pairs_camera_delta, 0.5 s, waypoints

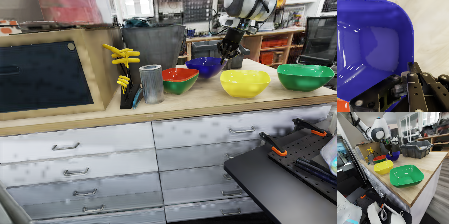R 282 -260 846, -18 71 68, 68 59 -44, 3. Camera 311, -8 -88 -47

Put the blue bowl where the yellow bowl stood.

position x=+30 y=-7 z=-35 rotation rx=+0.9 ry=+13.4 rz=+7.1 grip=-3
